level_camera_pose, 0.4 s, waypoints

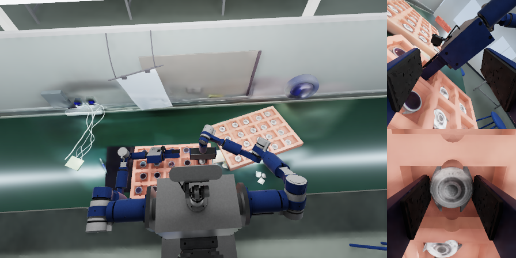R 34 1252 533, 0 100 6, 100 0 4, 41. L -116 1139 535, 100 0 6, 4 -70 -71, 60. Camera 1285, -2 85 53, 100 2 0
R509813383500600506600500504041 L471785384600500506504430429060

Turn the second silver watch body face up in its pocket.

R509811383500600506600500504027 L474785384600500505504429429060
